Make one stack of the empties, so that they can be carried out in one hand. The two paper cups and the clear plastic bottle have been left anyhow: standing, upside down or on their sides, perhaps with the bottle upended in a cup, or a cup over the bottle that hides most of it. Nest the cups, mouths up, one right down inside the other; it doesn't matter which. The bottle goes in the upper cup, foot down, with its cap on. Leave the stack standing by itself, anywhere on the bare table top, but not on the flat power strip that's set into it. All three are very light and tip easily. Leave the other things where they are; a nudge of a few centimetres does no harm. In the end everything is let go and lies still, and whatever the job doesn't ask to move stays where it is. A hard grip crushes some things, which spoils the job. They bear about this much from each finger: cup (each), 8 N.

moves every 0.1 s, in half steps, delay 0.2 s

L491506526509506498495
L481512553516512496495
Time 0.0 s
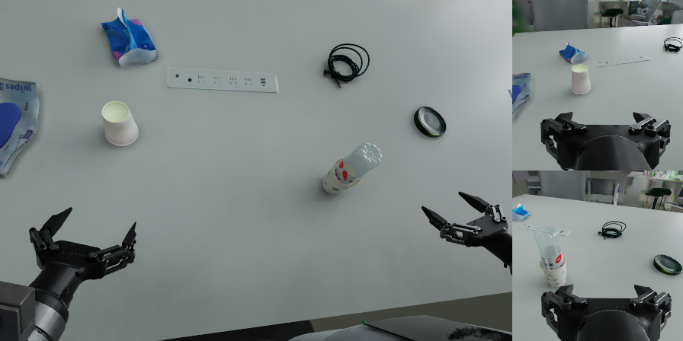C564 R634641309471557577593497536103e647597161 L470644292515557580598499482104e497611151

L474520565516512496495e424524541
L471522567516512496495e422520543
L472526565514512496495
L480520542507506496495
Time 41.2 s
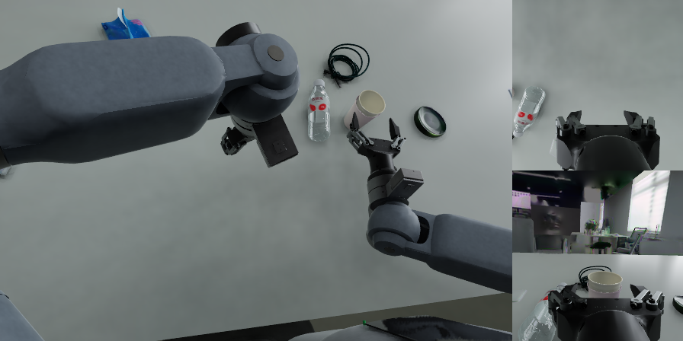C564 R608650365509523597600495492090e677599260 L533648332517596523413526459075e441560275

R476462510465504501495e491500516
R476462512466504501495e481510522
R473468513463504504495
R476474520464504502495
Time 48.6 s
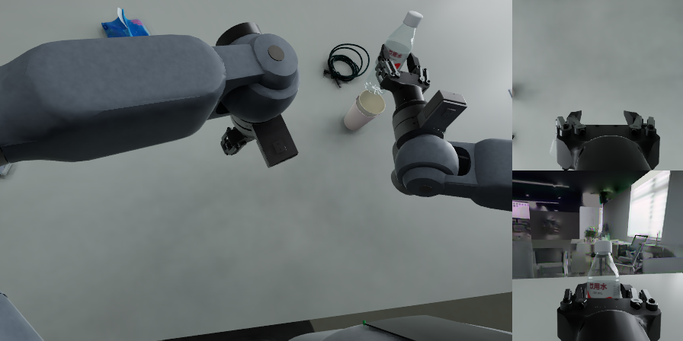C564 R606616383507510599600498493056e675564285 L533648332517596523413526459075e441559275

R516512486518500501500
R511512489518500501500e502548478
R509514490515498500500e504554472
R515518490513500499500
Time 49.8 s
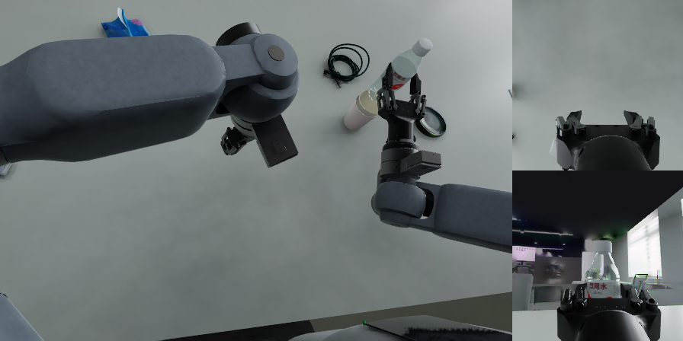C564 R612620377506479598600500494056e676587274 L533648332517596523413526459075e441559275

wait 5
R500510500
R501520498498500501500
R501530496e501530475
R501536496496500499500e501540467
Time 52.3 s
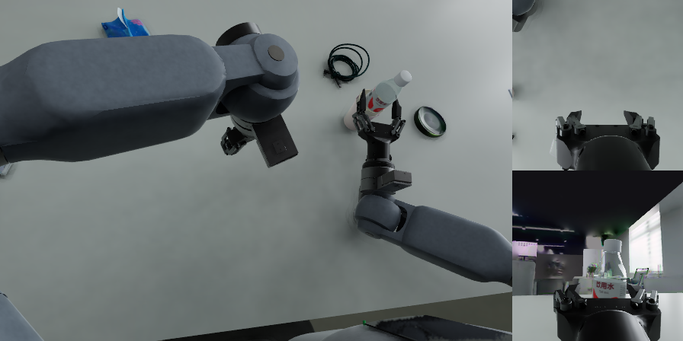C564 R611642375505481598600500495081e670609258 L533648332517596523413526459075e441559275

R496488453e512512449
R496476455e514510444
R499462450
R500468463
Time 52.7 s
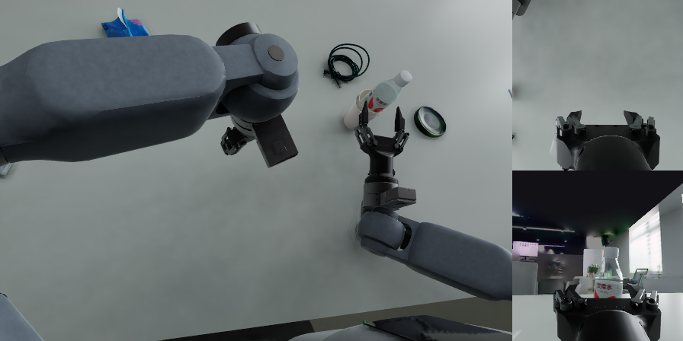C564 R610640365505481598600500495081e673609251 L533648332517596523413526459075e441559275

R500484479
R502492486e499512466
R501494488e498514462
R501498488
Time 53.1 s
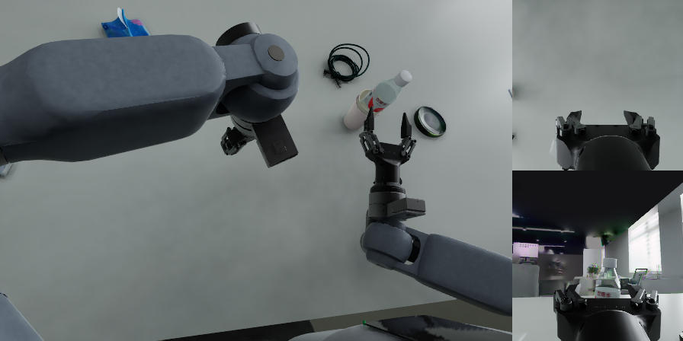C564 R610635359505481598600500495081e676608246 L533648332517596523413526459075e441559275

R502498494
R502498499
R504498499
R504498499
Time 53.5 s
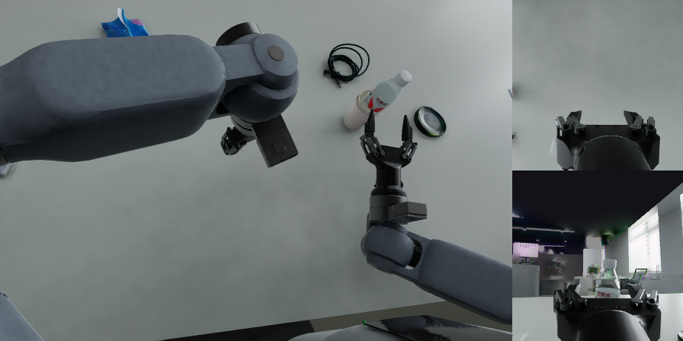C564 R610635357505481598600500495081e675610242 L533648332517596523413526459075e441559275

hold
hold
hold
hold
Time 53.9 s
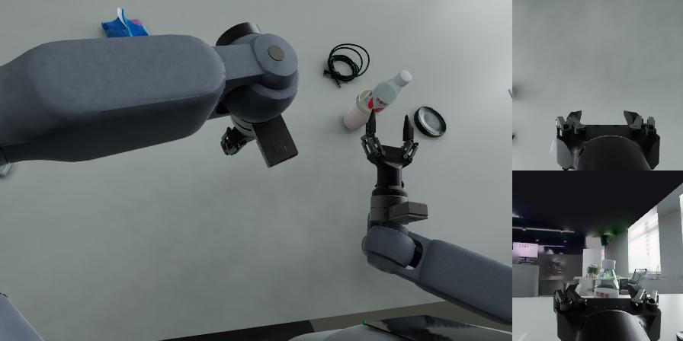C564 R610635357505481598600500495081e675610242 L533648332517596523413526459075e441559275

hold
hold
hold
hold
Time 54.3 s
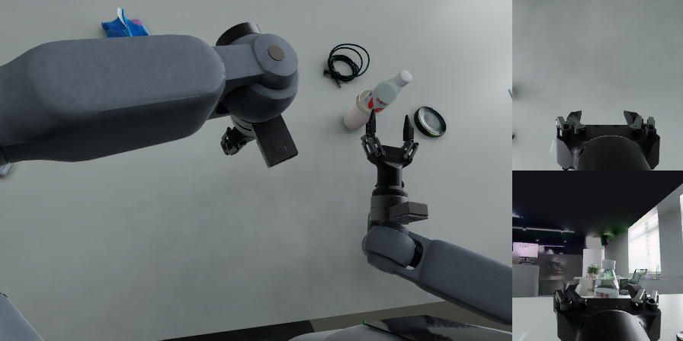C564 R610635357505481598600500495081e675610242 L533648332517596523413526459075e441559275

hold
hold
hold
hold
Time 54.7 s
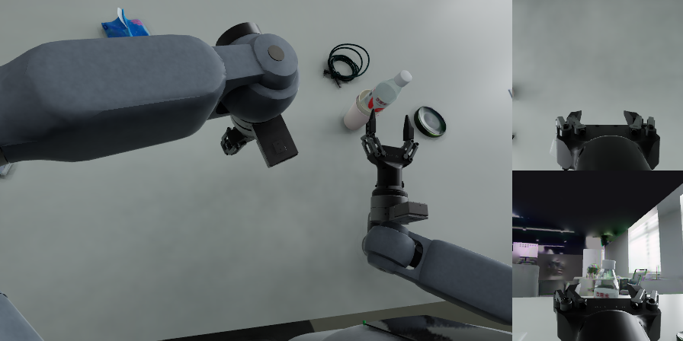C564 R610635357505481598600500495081e676610242 L533648332517596523413526459075e441559275

hold
hold
hold
hold
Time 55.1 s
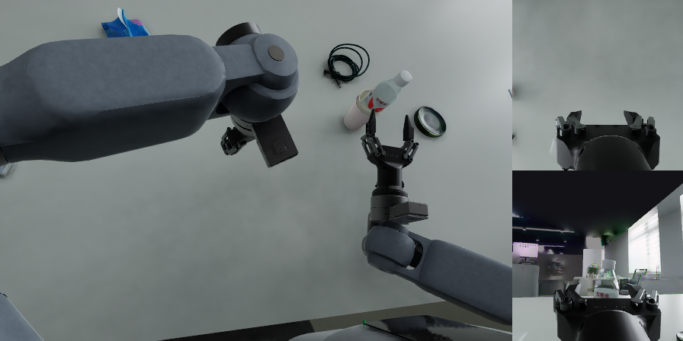C564 R610635357505481598600500495081e676610242 L533648332517596523413526459075e441559275

done
